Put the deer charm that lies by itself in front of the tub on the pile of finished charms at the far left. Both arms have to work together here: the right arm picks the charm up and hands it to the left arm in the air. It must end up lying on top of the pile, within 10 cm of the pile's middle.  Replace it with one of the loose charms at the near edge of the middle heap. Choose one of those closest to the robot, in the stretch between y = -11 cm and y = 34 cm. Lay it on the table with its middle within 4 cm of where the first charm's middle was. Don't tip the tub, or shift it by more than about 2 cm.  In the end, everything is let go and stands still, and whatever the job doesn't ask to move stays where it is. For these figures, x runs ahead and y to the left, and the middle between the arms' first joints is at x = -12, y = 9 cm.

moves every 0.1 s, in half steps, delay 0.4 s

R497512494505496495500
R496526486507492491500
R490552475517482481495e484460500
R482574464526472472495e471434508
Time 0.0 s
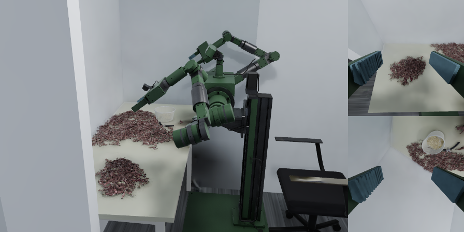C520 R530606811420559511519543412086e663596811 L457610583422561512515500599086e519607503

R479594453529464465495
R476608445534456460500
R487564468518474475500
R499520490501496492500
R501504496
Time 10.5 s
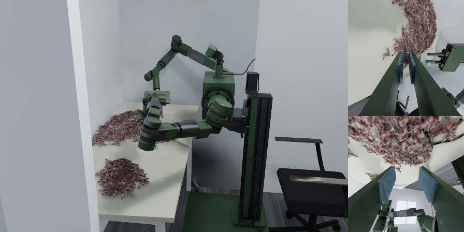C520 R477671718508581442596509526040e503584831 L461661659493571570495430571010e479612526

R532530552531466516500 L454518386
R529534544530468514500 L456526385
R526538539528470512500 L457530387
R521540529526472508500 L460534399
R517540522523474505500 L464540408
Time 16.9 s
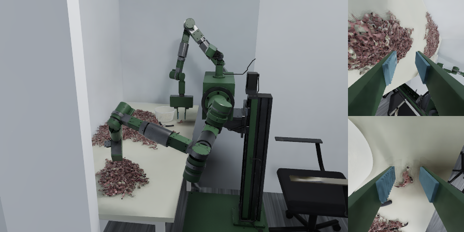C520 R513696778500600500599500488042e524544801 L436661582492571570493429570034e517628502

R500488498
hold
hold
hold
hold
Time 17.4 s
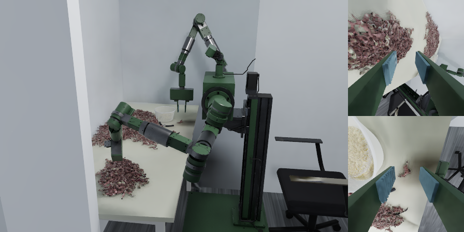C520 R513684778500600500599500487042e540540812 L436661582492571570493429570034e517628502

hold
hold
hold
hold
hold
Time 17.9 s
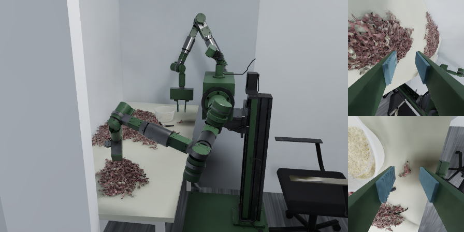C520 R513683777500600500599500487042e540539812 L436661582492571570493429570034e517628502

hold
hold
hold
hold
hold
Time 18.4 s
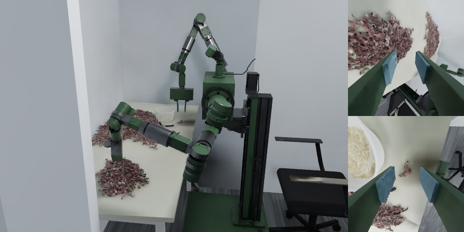C520 R513683777500600500599500487042e540539812 L436661582492571570493429570034e517628502

done
